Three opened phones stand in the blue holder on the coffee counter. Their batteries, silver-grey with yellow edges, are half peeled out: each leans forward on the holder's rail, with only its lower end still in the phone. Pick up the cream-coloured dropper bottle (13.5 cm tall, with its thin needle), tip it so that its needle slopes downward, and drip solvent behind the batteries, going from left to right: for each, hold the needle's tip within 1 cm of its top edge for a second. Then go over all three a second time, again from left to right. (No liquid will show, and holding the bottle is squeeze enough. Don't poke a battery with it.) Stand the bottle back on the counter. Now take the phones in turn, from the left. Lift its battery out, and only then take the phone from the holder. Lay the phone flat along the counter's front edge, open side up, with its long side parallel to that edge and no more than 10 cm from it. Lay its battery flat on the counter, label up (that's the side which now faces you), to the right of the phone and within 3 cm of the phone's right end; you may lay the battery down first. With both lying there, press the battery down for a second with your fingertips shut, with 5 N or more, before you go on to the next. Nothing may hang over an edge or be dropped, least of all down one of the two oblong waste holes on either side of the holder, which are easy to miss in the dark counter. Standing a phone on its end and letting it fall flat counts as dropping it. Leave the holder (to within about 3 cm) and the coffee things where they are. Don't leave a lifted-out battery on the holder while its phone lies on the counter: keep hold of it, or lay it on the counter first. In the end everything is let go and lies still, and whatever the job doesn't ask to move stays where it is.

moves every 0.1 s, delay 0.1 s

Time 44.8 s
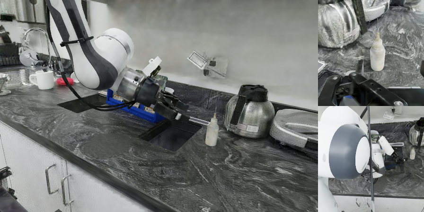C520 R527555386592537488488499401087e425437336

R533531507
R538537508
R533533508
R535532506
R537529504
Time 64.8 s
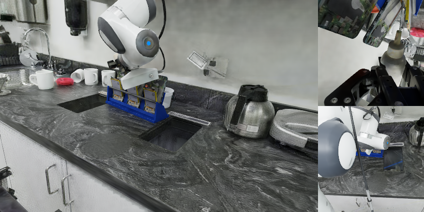C520 R460533460464531588414526456028e418435339

R501499503
R501499502
hold
hold
hold
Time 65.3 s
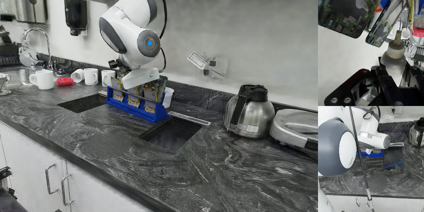C520 R460532461464531588414526456028e419436339

hold
hold
hold
hold
hold
hold
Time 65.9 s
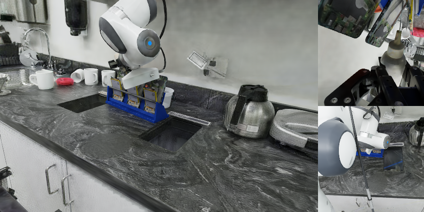C520 R460532461464531588414526456028e418436339

hold
hold
hold
hold
hold
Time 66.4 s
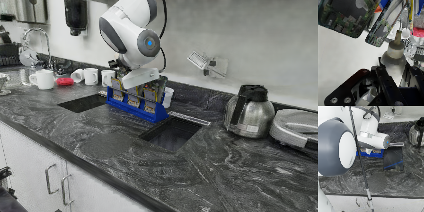C520 R460532461464531588414526456028e418435339

R498488497
R497476495
R509477487
R521481477
R531489469
R527494471
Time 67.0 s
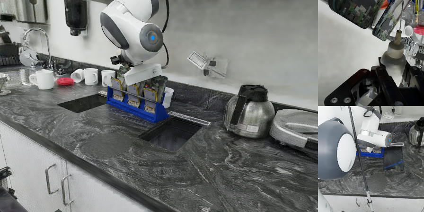C520 R464528459465531589414527457028e418434337

R527496471
R524497474
R523498476
R521498479
R518499483
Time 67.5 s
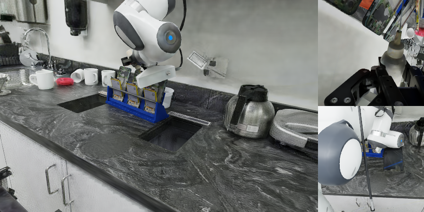C520 R475527449466530589414527458028e421434334

R512500489
R506506493499497501490
R502510496499497501490
R501512497499497500490
R501513497
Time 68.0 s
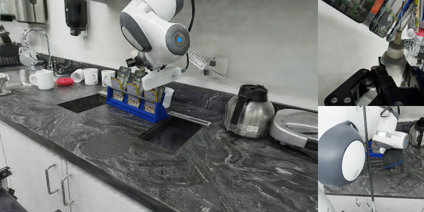C520 R479528446466530589413526458028e422435334

R501509498
R502508498
R502508498
R502507497
R502505497
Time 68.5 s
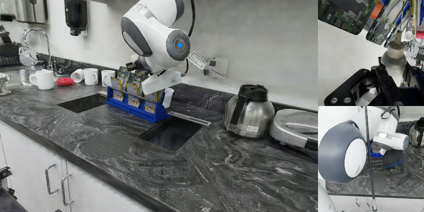C520 R479532446465531588413526457028e424436336

R502503498
R502501498
R502500499
R501500499
R501500498
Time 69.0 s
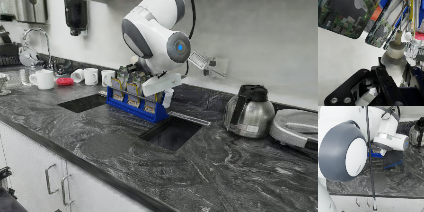C520 R479533445465531588414526457028e424436336

hold
hold
hold
hold
hold
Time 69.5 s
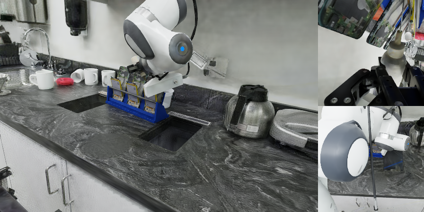C520 R480533445464530588414527456028e425437336

hold
hold
hold
hold
hold
hold
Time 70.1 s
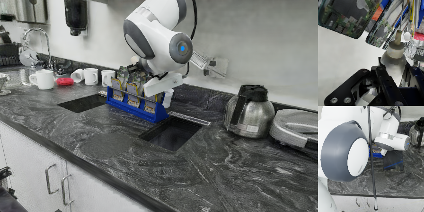C520 R479533445464531588415527456028e425437336

hold
hold
hold
hold
hold
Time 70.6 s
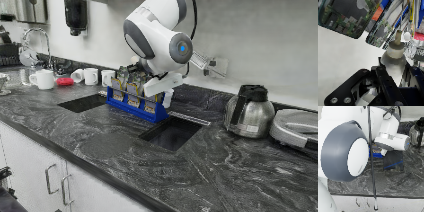C520 R480533445464531588415527456028e425437336

hold
hold
hold
R499488498
R498476496
R485475504
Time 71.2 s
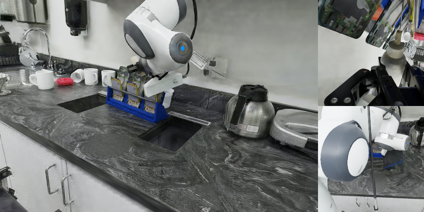C520 R480532445464531588415527455028e425436336

R473478512
R465486517
R458494522
R456496524499503501490
R460496523499504502490
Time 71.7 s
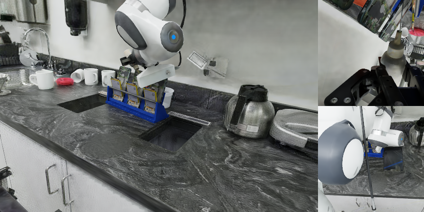C520 R471527451461531587416528453028e421435335

R461496523499504502490
R462495523500504501490
R465495522500504501490
R465496524500504501490
R465497526500504501490
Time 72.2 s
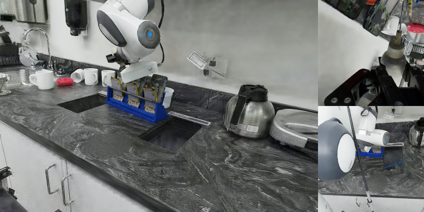C520 R456527462461531587416527453028e417434337

R468497526500504501490
R470497527500504500490
R474498526500504500490
R479499525501504499490
R483501522501503500490
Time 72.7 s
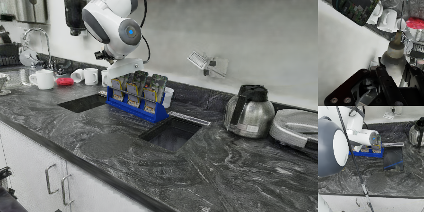C520 R443526471461531587416526453028e414434339

R489503518501503499490
R497508513500503499490
R502512510500503499490
R505514508500503499490
R505514507501503499490
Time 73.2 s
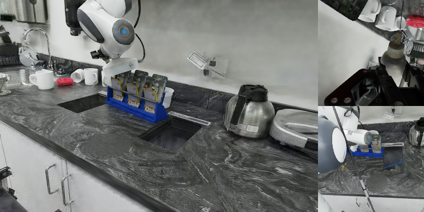C520 R439527475461531587416526453028e413435341

R505511506501503499490
R505510506501503500490
R505509506501503500490
R505509505501503500490
R505507505501503499490
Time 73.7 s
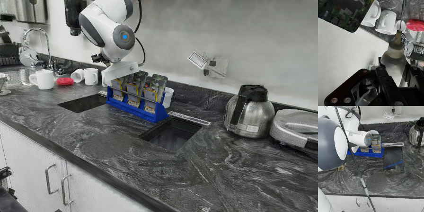C520 R440531476462532587415525453028e414436343

R505504504502503499490
R504502504502503499490
R504501504502503500490
R504502504
R504502503
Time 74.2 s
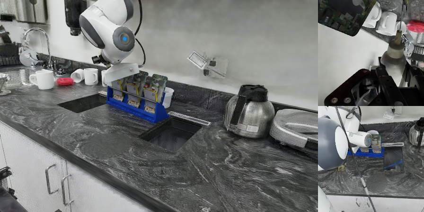C520 R440532476462532587415526454028e414436344

R503502503
R502502502
hold
hold
hold
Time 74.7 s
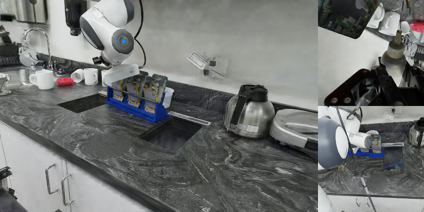C520 R441533477464530588414526456028e415437344

hold
hold
hold
hold
hold
hold
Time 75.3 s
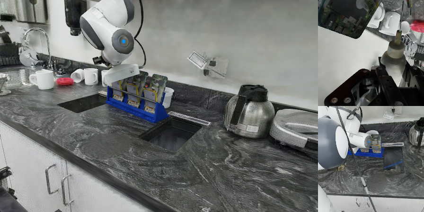C520 R441533477464530588414526456028e415437344

hold
hold
hold
hold
hold
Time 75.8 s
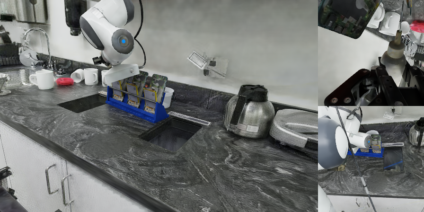C520 R441533477464530588414527456028e415437344

hold
R496488495
R493477491
R506478482
R519481474
R520489472
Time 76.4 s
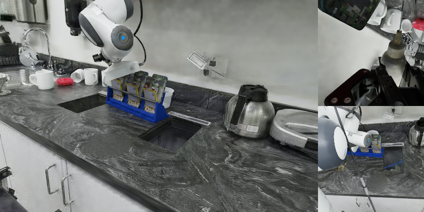C520 R442529477465530589414528457028e414436343

R525494468
R526496467499497502490
R519496471499496502490
R518495472499497503490
R515495474499497503490
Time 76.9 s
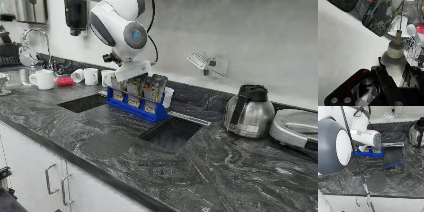C520 R455528469467531589414529459028e416435340

R512495475499496503490
R510495477499496503490
R504495481499497503490
R498500485499497503490
R493503488499496503490
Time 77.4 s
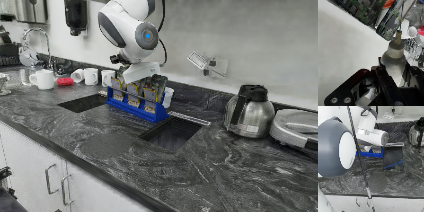C520 R462528464468531589414529459028e418435338

R492506489499496503490
R493508489499496502490
R494507490499496502490
R495508491500496502490
R496509491500496502490
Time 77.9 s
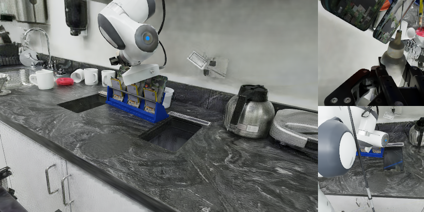C520 R461530463467531589413528458028e418435339

R496509491500496501490
R496507492500497501490
R496504493501497501490
R495501493501497501490
R496500493501497501490
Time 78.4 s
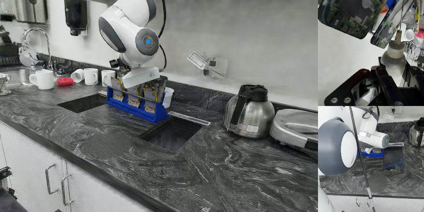C520 R462532463467532589413527458028e419436339

R496500493501497501490
R496500493501497501490
R496500493501497501490
R496501495
R497500497
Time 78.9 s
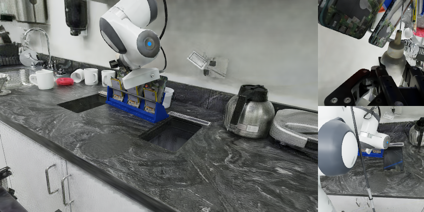C520 R461532461465530589414526457028e419436339

R497500499
R498499501
hold
hold
hold
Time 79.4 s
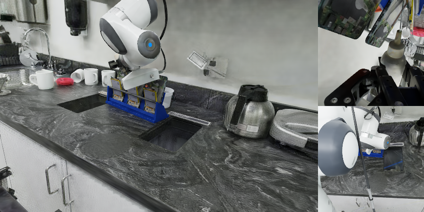C520 R460533461464530588414526456028e420436339

hold
hold
hold
hold
hold
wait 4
